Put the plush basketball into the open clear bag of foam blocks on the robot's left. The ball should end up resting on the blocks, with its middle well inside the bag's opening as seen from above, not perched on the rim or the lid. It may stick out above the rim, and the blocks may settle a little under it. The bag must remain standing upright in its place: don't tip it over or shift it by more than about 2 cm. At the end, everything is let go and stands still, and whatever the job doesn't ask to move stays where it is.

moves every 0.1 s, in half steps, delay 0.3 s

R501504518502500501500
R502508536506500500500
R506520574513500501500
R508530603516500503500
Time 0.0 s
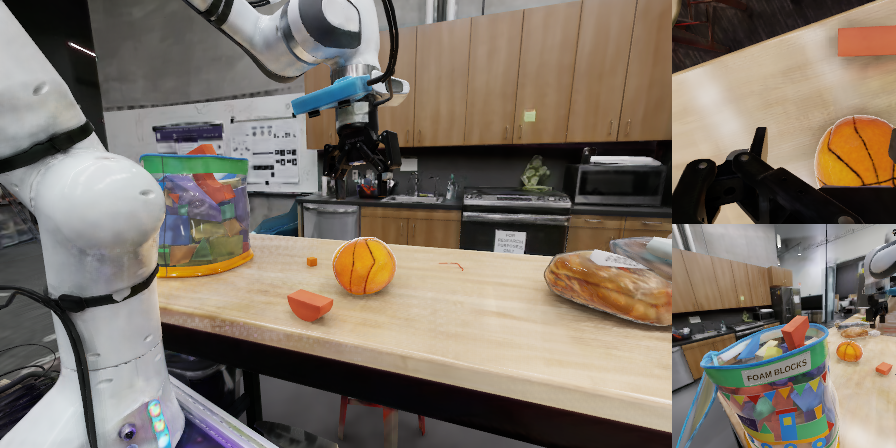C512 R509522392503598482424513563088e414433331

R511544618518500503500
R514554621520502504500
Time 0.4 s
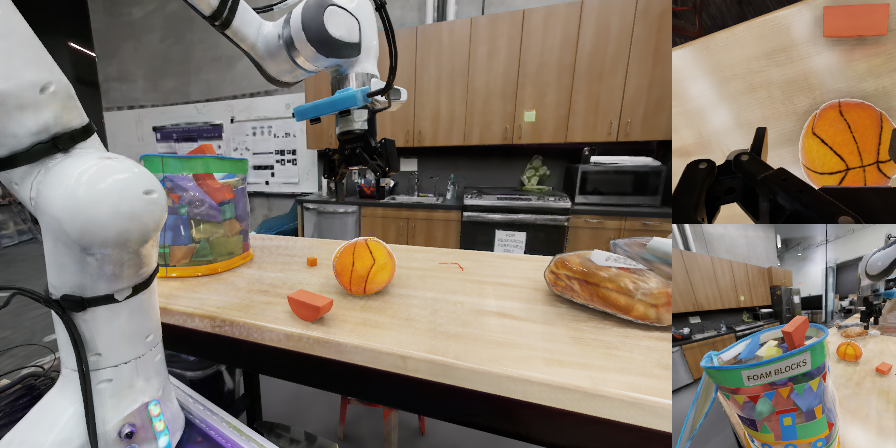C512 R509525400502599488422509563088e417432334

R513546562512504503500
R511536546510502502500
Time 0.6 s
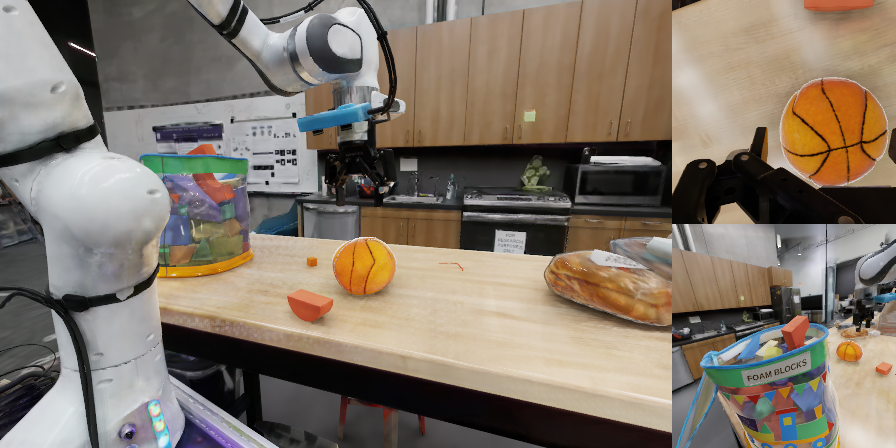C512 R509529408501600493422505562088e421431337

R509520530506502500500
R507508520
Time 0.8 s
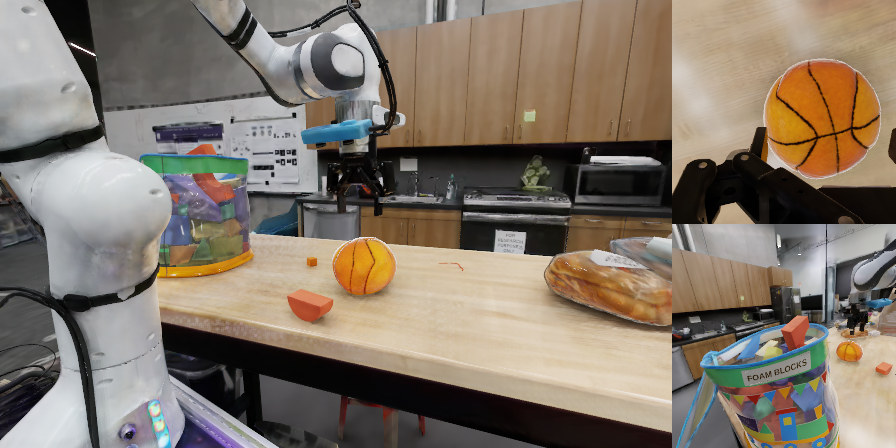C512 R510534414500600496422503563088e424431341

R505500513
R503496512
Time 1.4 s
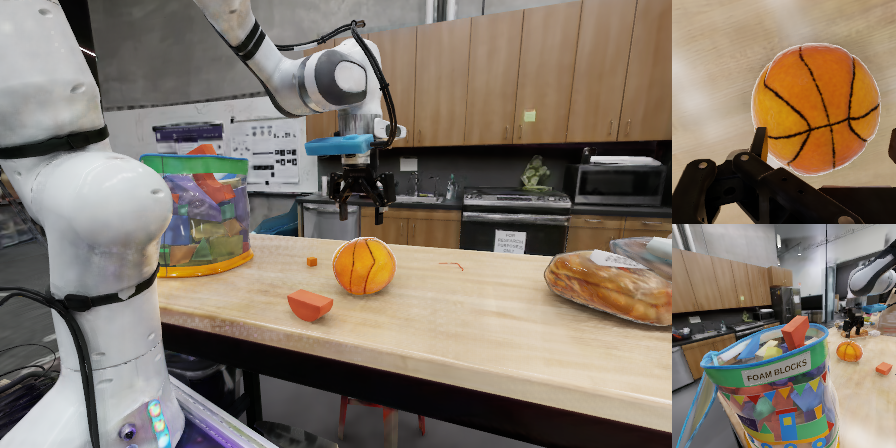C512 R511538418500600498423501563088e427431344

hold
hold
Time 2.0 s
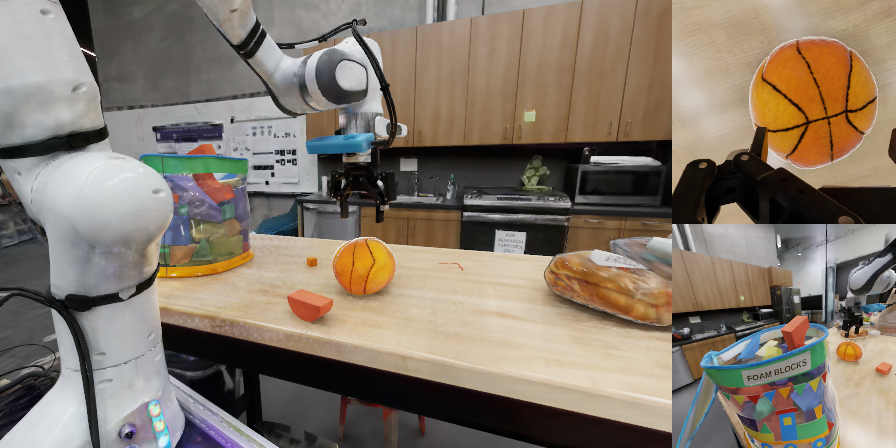C512 R511537419500600500423500564088e427431344

hold
R502520501
R503540503
R503560503
R502572501
R499568497
R497558497
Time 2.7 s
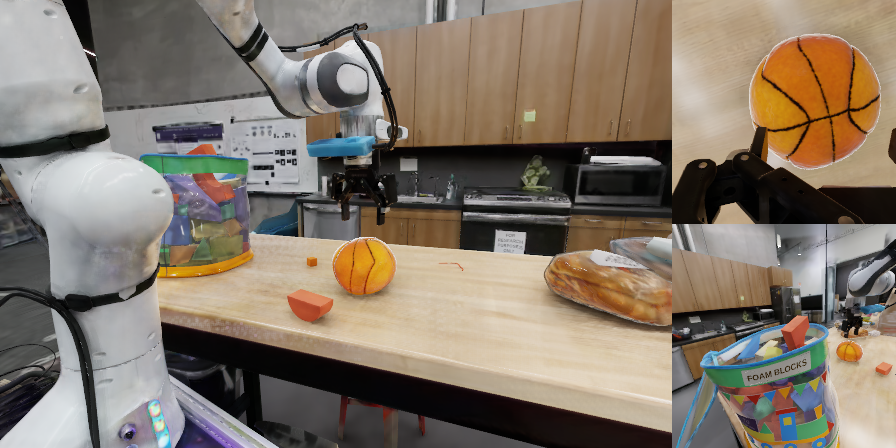C512 R512539420500600500423500564088e429431345

R495542496
R495530496
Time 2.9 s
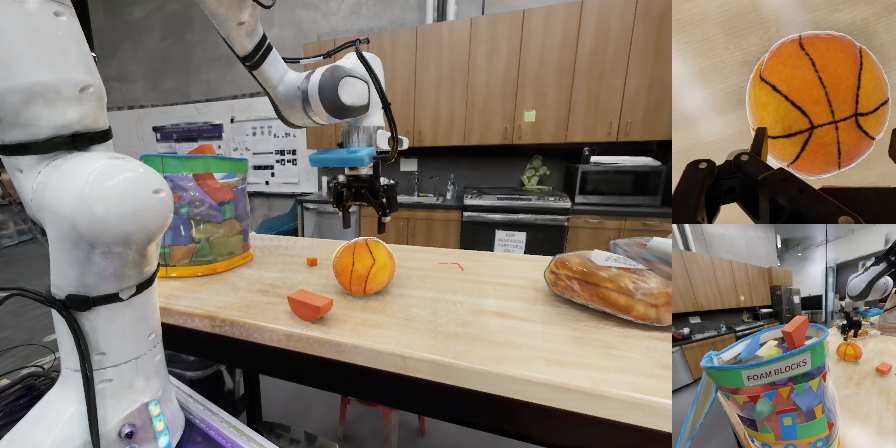C512 R512544420500600499423500564088e430431348

R493518495502498501460
R493512495502498501460
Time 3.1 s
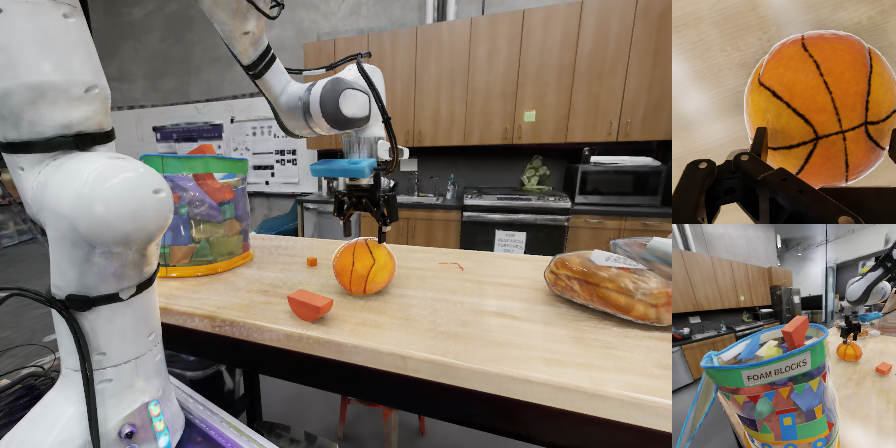C512 R512549420500600499424501564088e432431350

R493508495502496501460
R493506495503496499460
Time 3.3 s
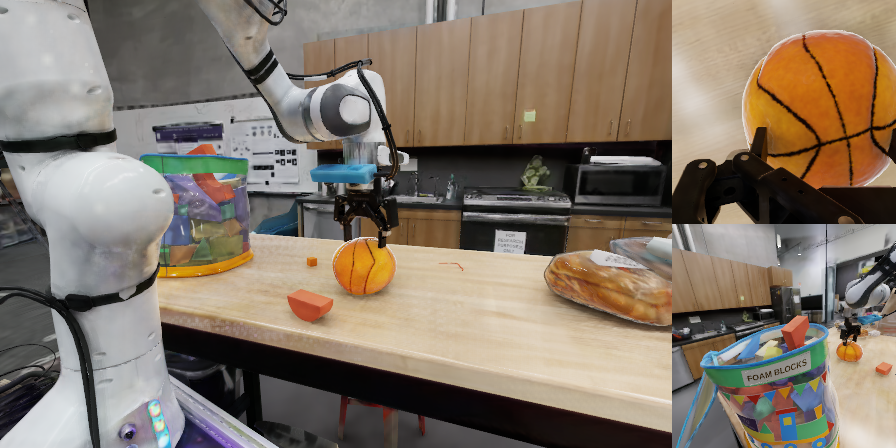C512 R513551420500600499424501565087e433431351

R493506497502496501460
R491508496502496501460
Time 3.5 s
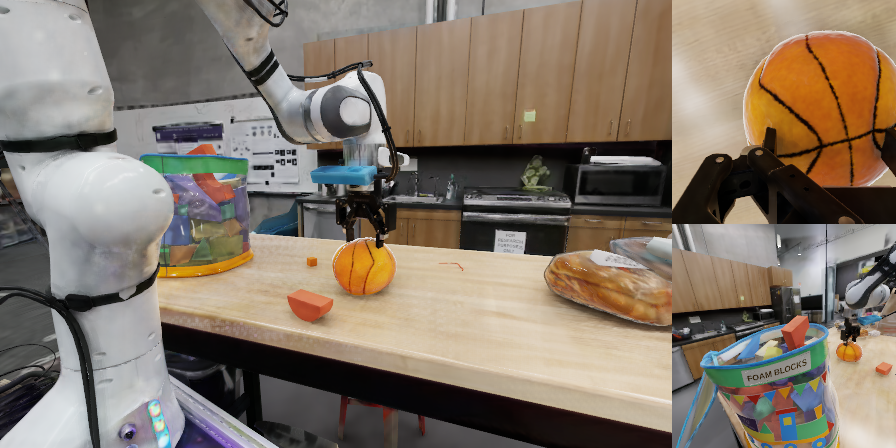C512 R513551420500600499424500565069e433431351

R493506495502498501460
R495502496501498498461
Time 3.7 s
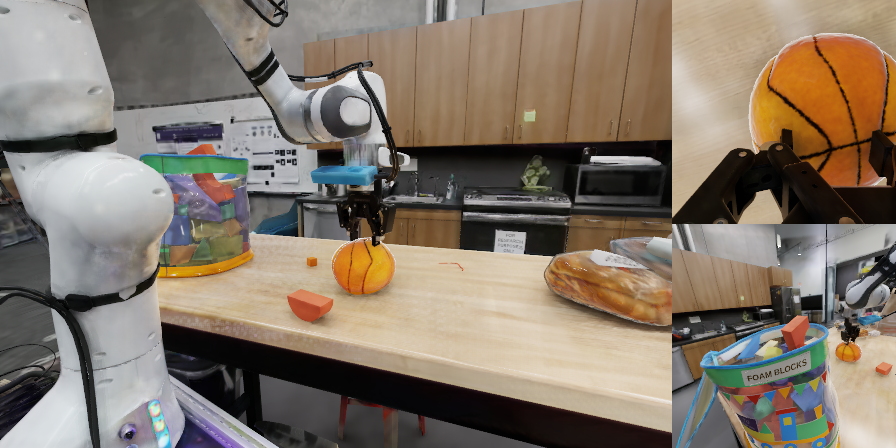C512 R513551420500600499424500565049e433431351

R499498497501498498462
R498494499500500500462
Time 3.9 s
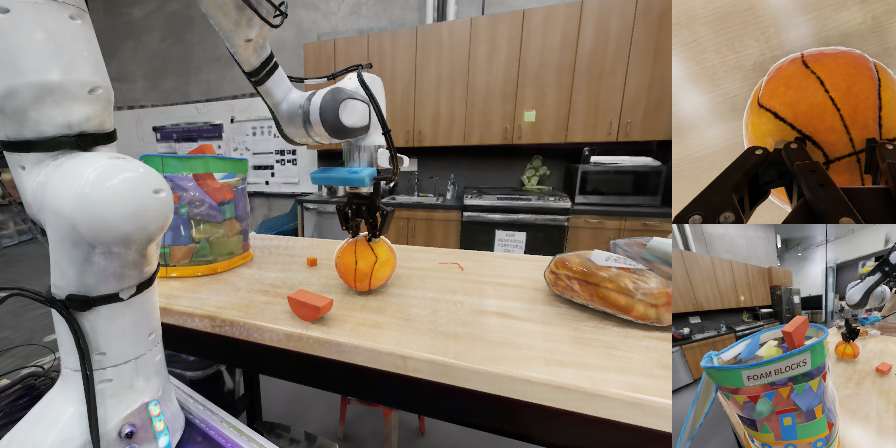C512 R512552420499600499423500564038e433431351

R498494499
R498494499
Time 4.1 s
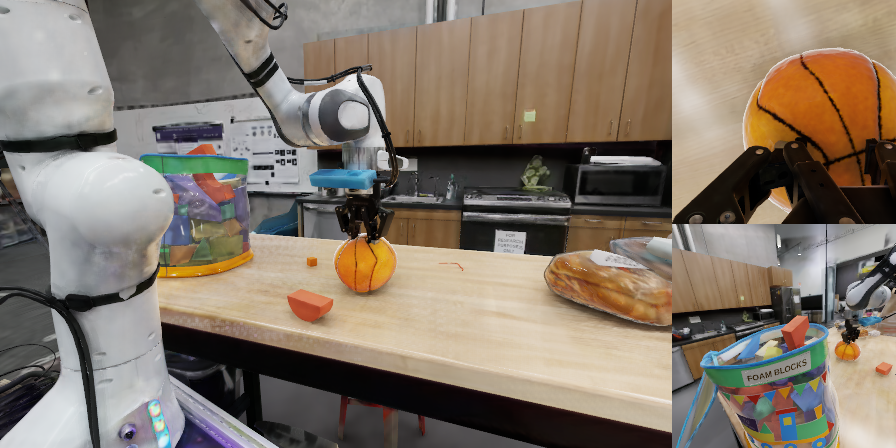C512 R512553420500600500423500564038e433431351

R498494499
R499496497
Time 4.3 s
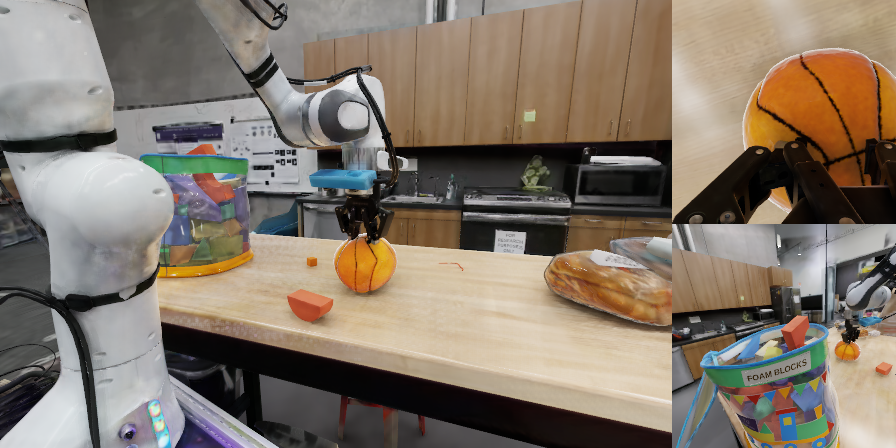C512 R512553420500600500423500564038e433431351

R499498497
hold
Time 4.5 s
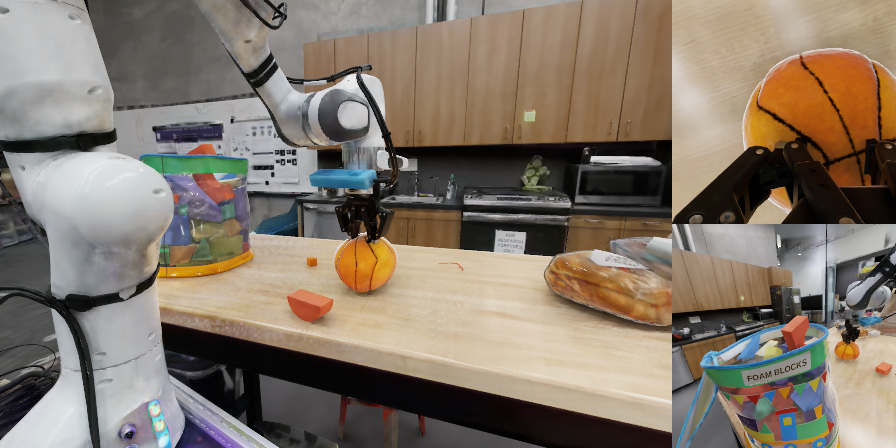C512 R512552420500600500423500564038e433431351

R497500497
R497482497
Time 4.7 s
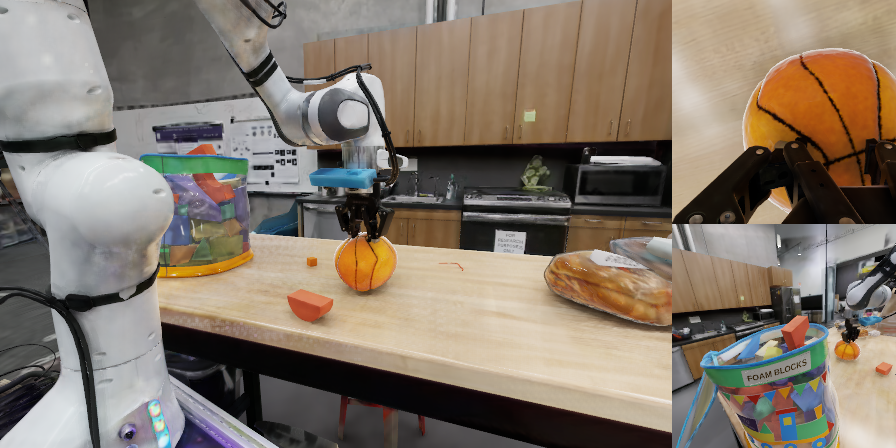C512 R512552420500600500423500564038e433431351

R496466498
R495430502
R492400508
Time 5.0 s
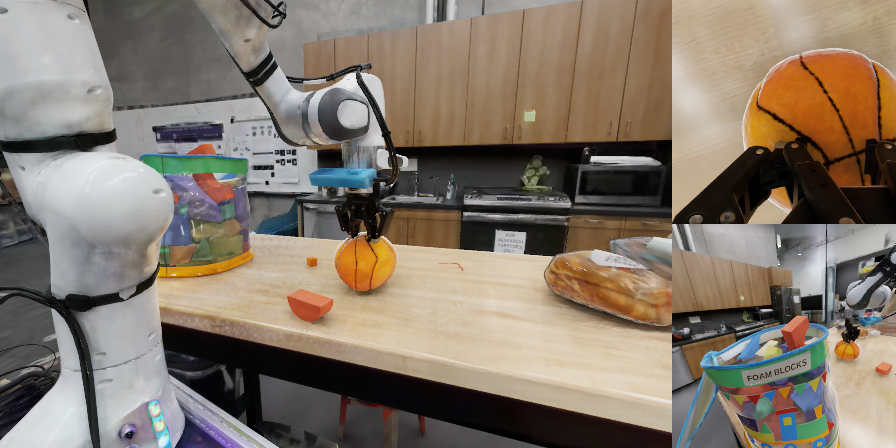C512 R512552420500600500423500564038e433431351

R479366515501498498490
R464344524499496497490
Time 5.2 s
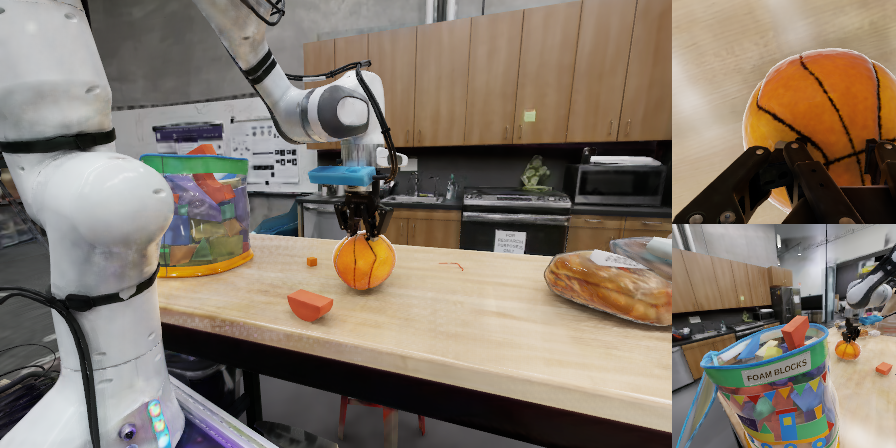C512 R511550419499600500423499564037e432431349

R443334532499494497490
R430334538497494497490
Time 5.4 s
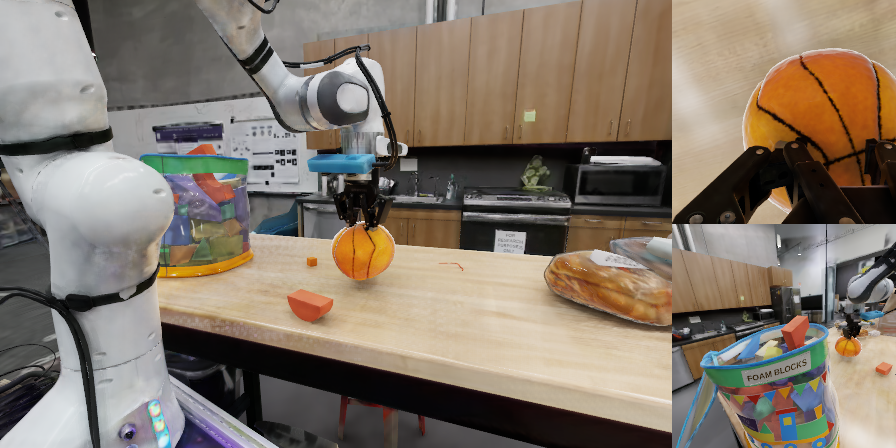C512 R510543420498600500422498563037e429431346

R414344544497496497490
R405352549497496497490
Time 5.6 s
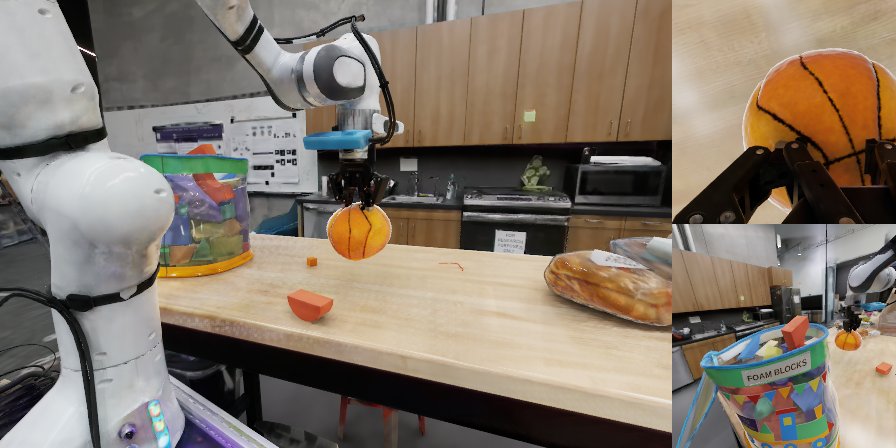C512 R508532421498600501421498561037e426431342

R396364556497496497490
R391372563499496497490
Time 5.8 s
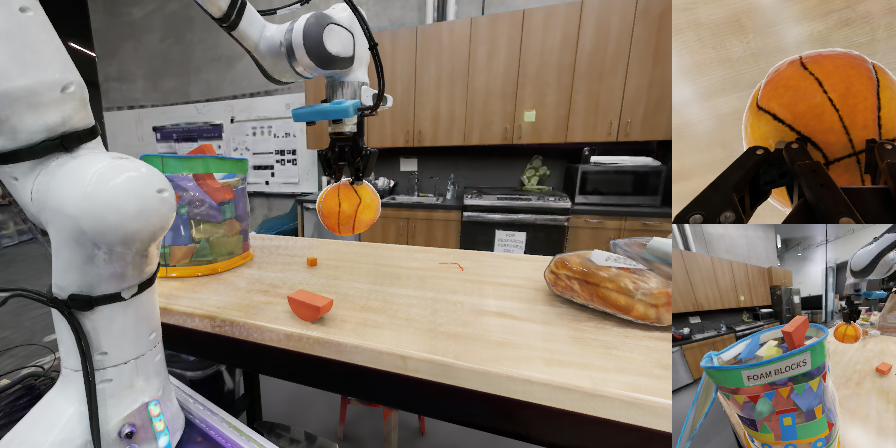C512 R502520423498600501419498559037e422431337

R384380568498496499490
R381386571498496499490
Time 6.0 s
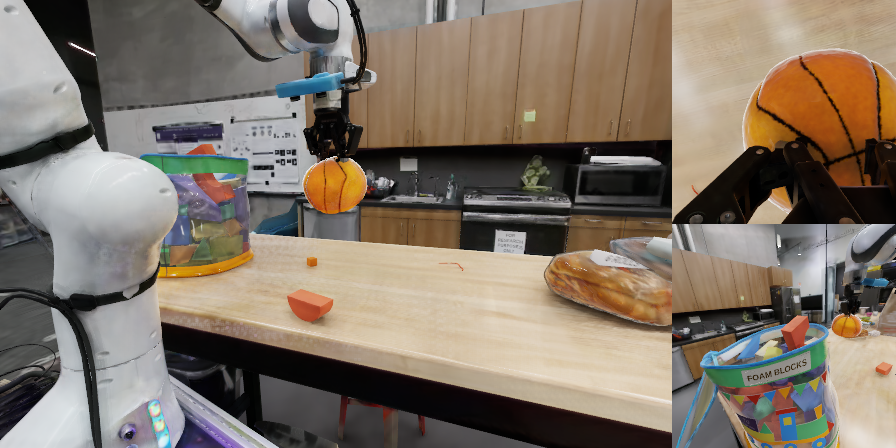C512 R494508426499600501418499557037e418432334

R384400568
R389410568498498499490
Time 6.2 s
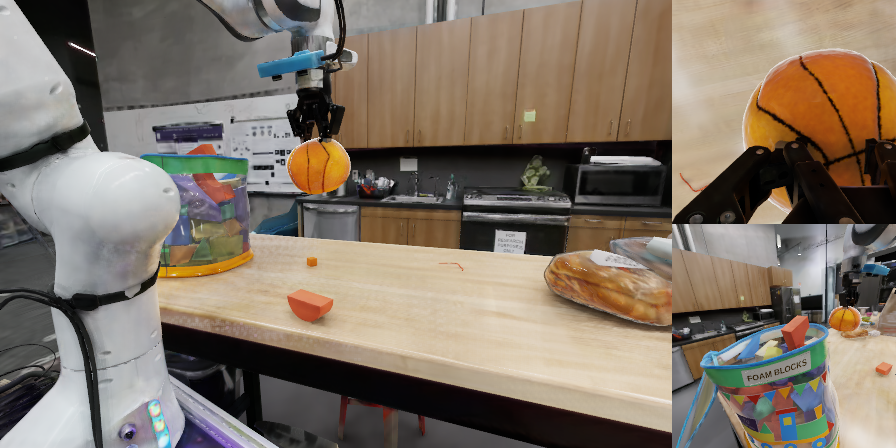C512 R488501429500600501417499555037e417432332

R412430558
R431446549497500501490
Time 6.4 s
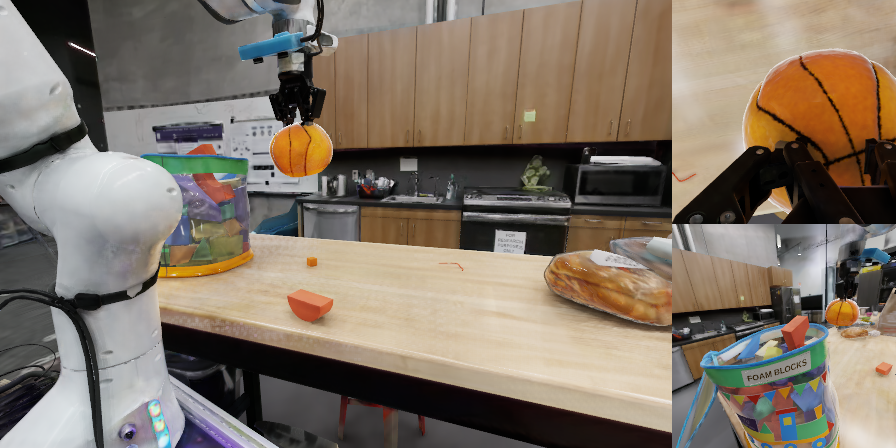C512 R476490435500600501415499553037e415433331

R463468536
R485486531
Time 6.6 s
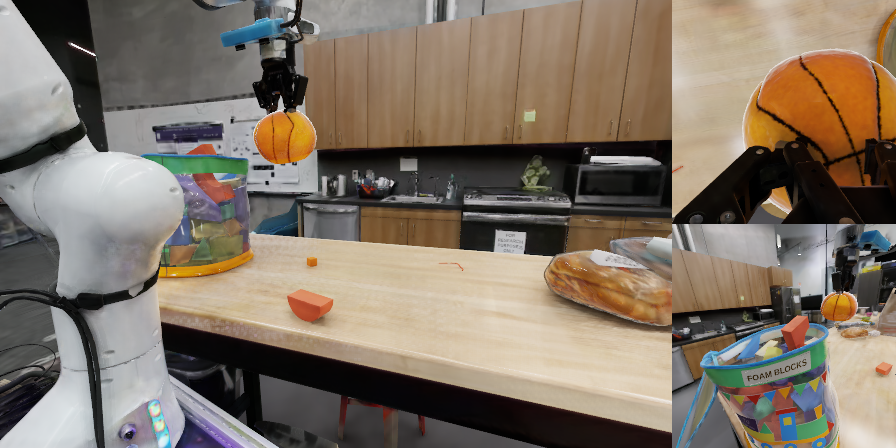C512 R467484438500600501414500551037e415433331

R498498525496506500490
R501502522496506500490
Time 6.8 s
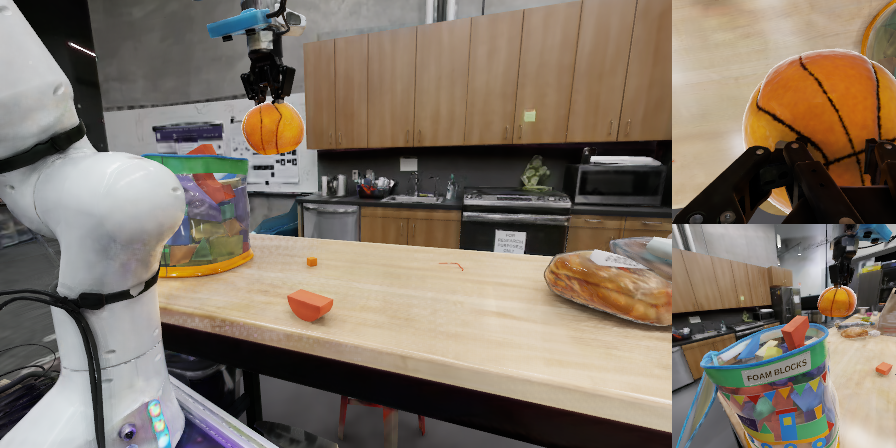C512 R461479440501600502413500550037e415433331

R501502522497506501490
R500500520497506501490
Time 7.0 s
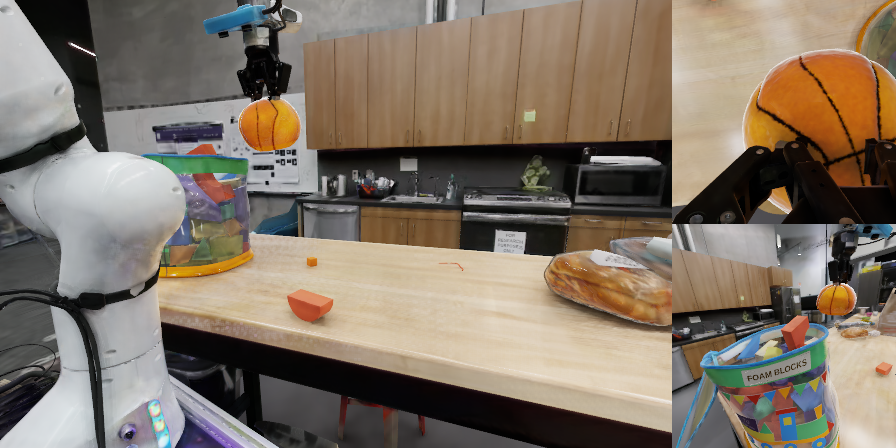C512 R460478441500600502413500550037e415433332

R501498518
R501500513
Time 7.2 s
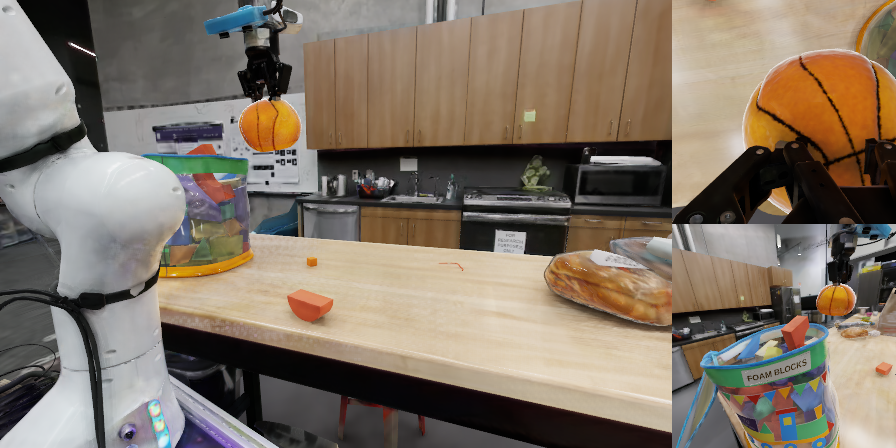C512 R460478442500600501413500550037e415433332

R501500507
hold
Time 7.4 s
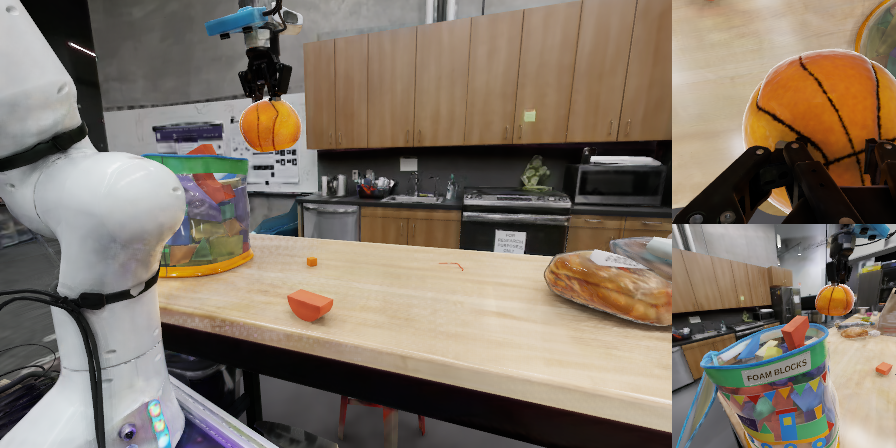C512 R460478443500600501414500551037e416432333

R502498496
R502498494
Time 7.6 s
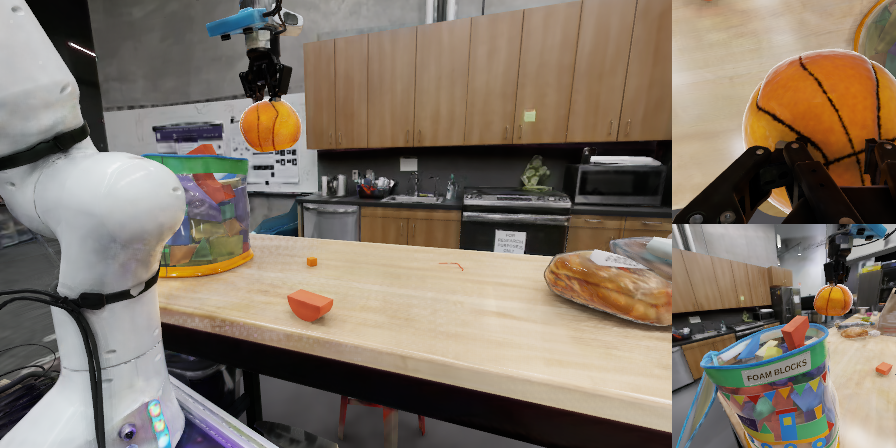C512 R460478444500600500414500552037e416432335

R502498496
R500500496
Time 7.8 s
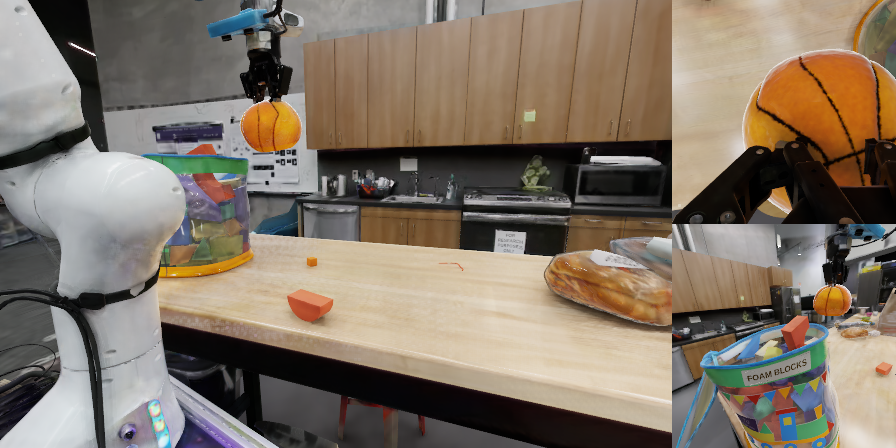C512 R460478445500600500415500552037e416432336

R500500496
R499500497
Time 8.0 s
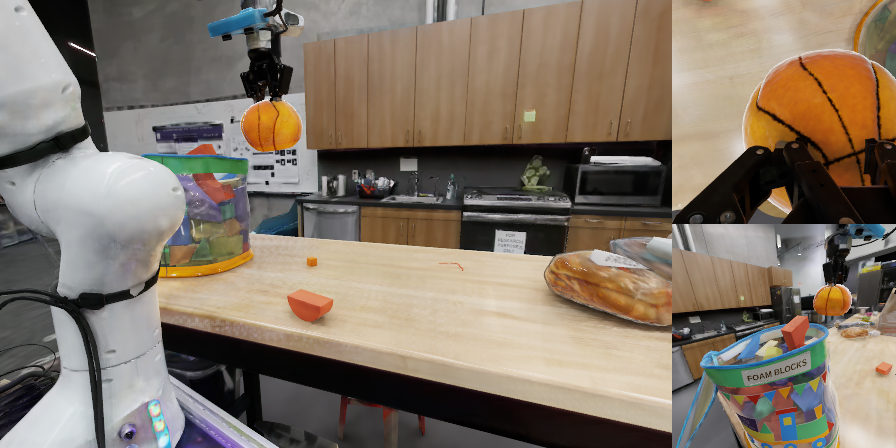C512 R460478444500600500415500552037e416432336

R499500497
R499502497
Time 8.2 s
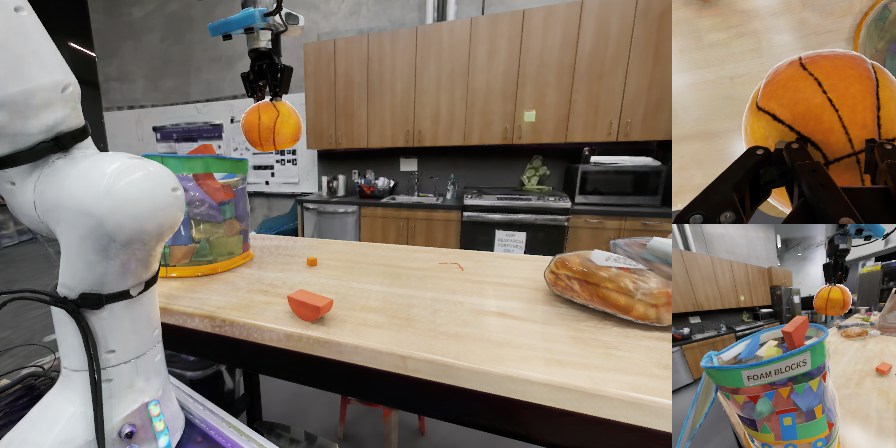C512 R460478444500600500415500552037e416432336

R499502497
R499502497
R499504497
R499504497
R484492506500494500490
R468478515500488500490
R434456533503478499490
R408436548504470500490
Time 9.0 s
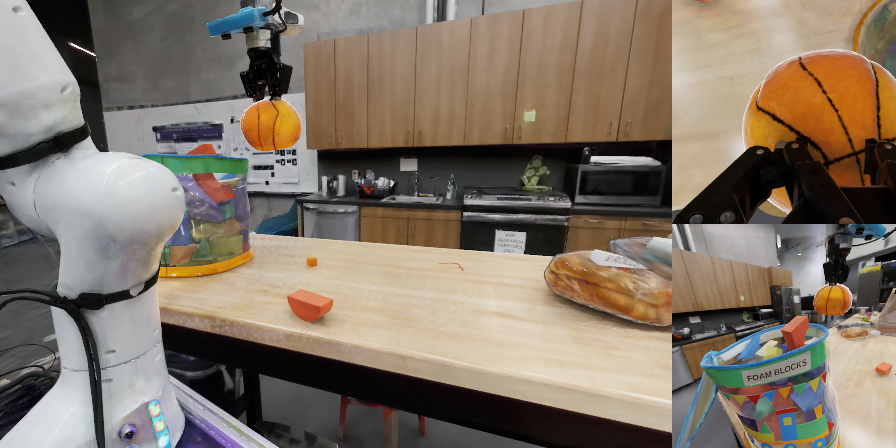C512 R460478444500600500415500552037e416432335

R381426565505462498490
R365424578504458500490
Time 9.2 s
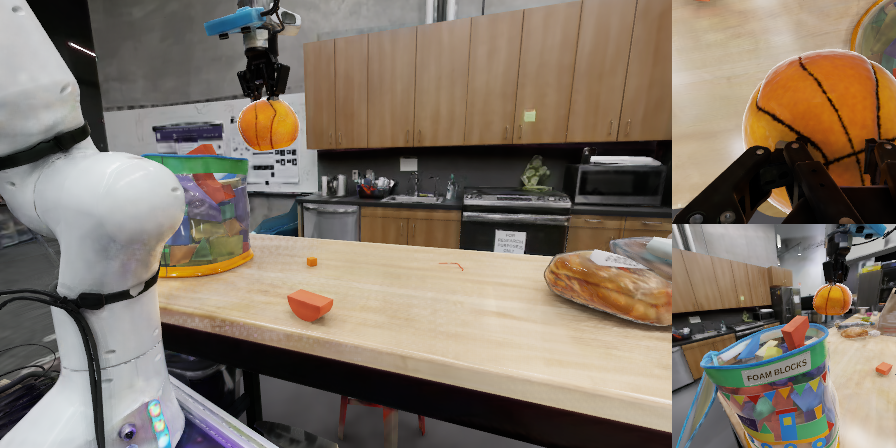C512 R458477445500600500414500550037e416432335

R355440586503454499490
R352454594502454501490
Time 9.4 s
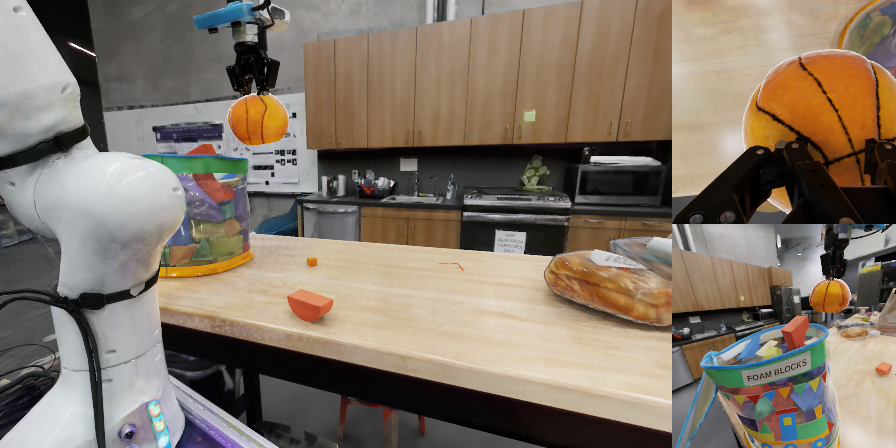C512 R450473448500600502410499544037e415432336

R355476595502456501490
R357490596501456503490
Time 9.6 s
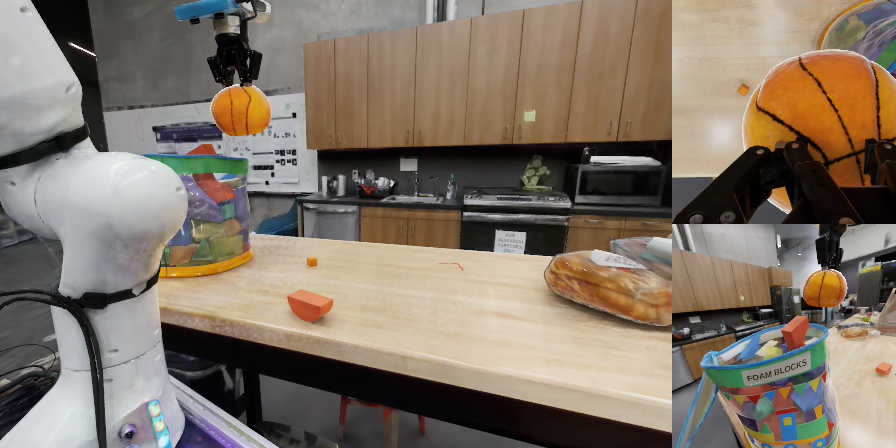C512 R439468452501600504406500535037e415432337

R368508592501458503490
R372522591504460502490
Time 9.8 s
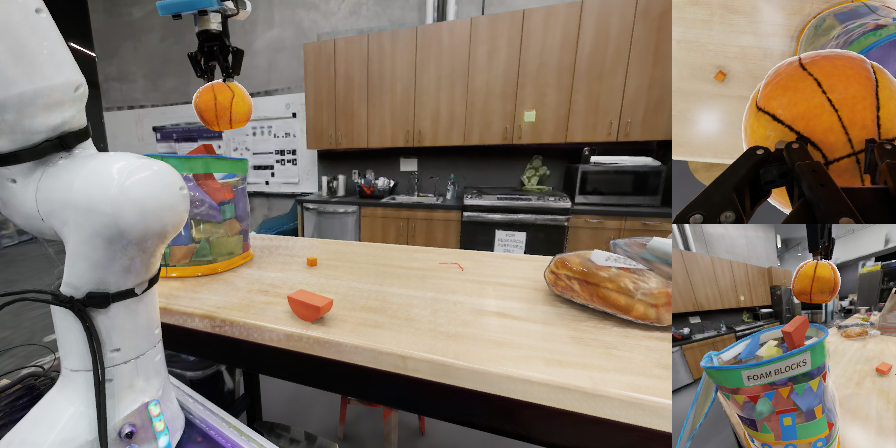C512 R428465457501600505403500524037e416431340

R385536588504462502490
R395548584506464500490
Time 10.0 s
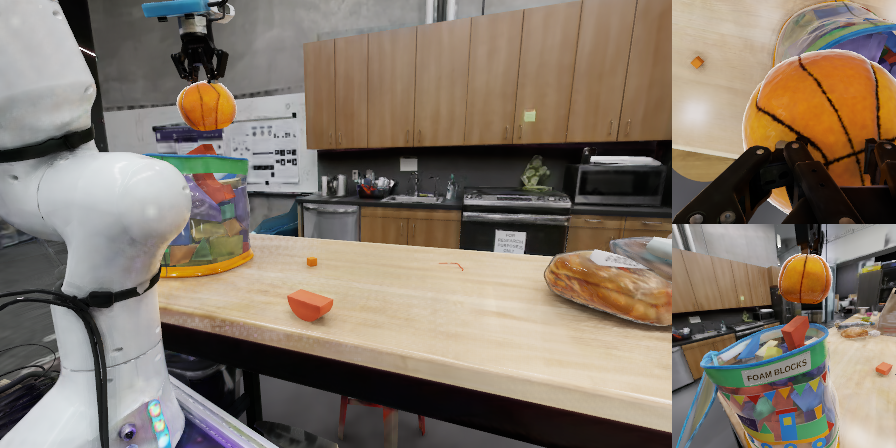C512 R417465462501600505401500514037e417431345

R412558576507466499490
R424566568508468497490
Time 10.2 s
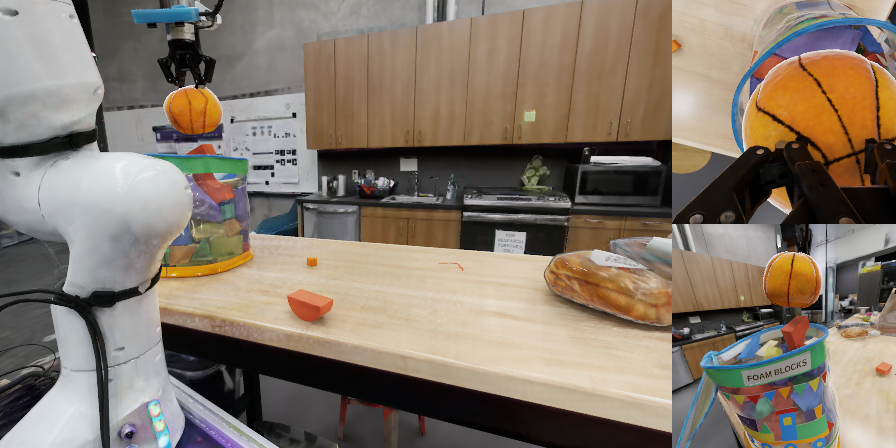C512 R407467467500600505400499505037e418431349

R442574556506476496490
R455582546504484495490
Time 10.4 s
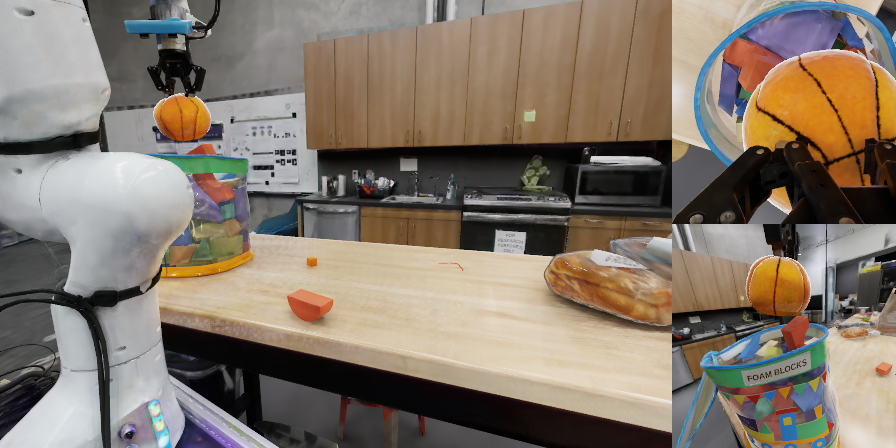C512 R398471472498600506400498496037e418431353

R473584534504490495490
R485582526504494495490
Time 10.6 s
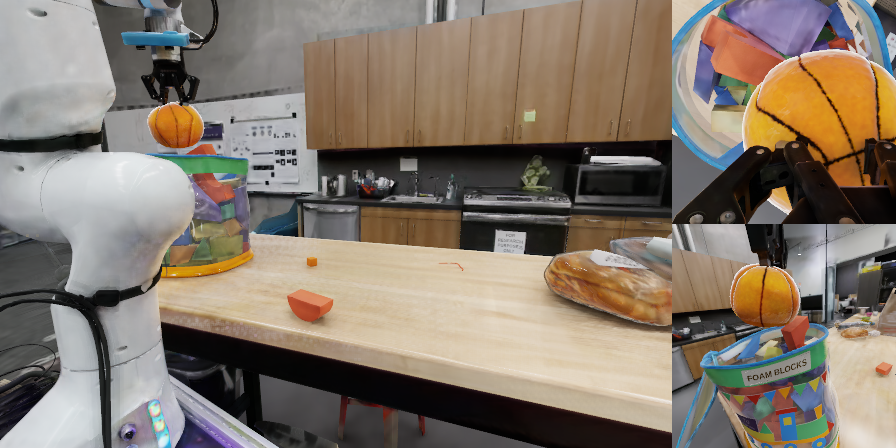C512 R394474475497600507400498491037e418431355

R494574519504496495490
R498568514506496496490
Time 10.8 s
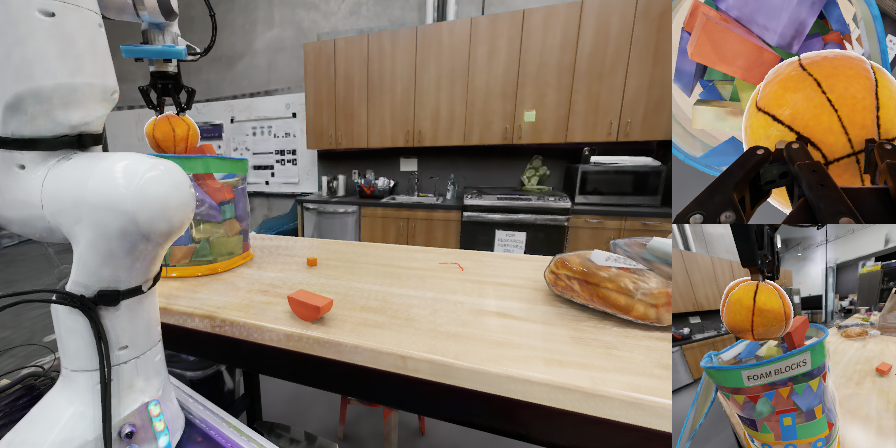C512 R389482478497600506401498486037e419431358

R500558511506496496490
R501552509506496496490
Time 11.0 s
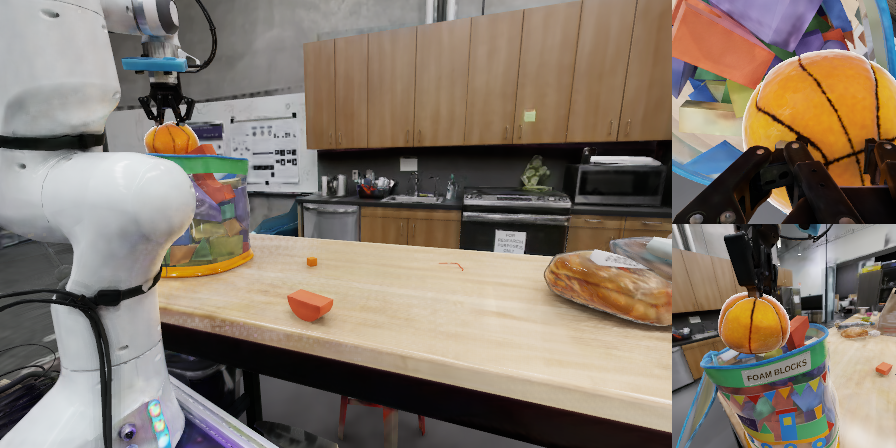C512 R388488479497600506401498485037e419431359

R501540509506496496490
R500530506506496496490
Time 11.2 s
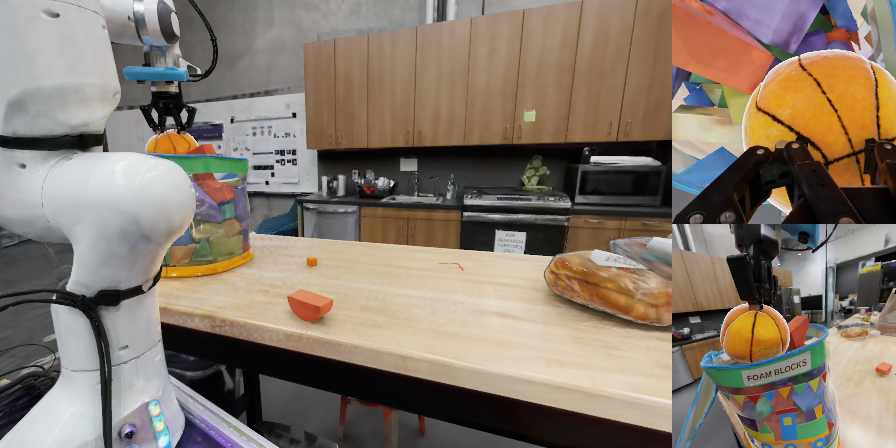C512 R388493480497600506401498485037e419431359

R500518506506496496540
R500512506506496496540
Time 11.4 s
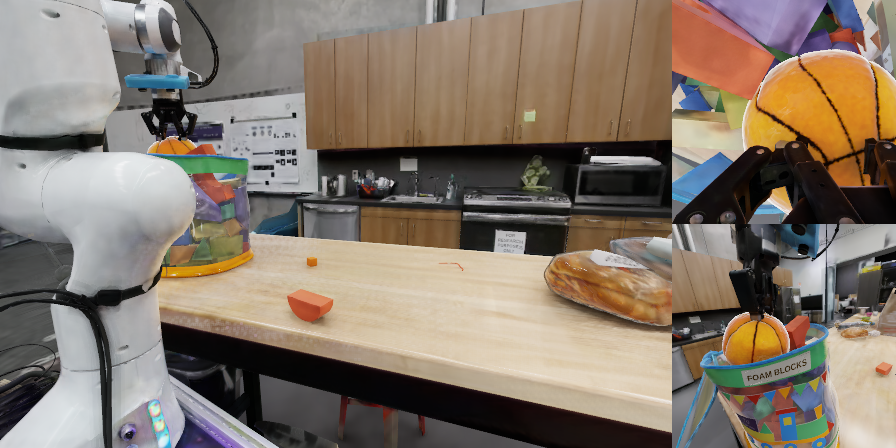C512 R388496480497600506401498485037e419431359

R500506506506496496540
R500504506506496496540
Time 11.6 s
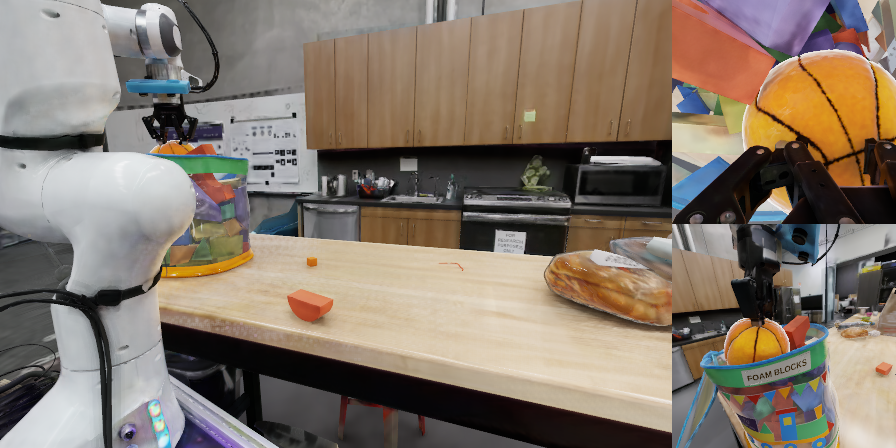C512 R388499480497600506401498486037e419431359

R500502504504496495533
R500502504504496495524
